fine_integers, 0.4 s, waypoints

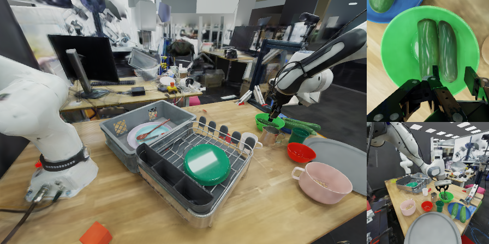R 714 -94 104, 15 -5 -99, -71 68 -15, 39. Camera 193 573 520, 80 -25 -55, -28 -96 2
71434,-9418,10375,-11890,27707,-1669,3940

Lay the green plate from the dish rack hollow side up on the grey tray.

63352,6109,15525,-6852,29017,2523,6997
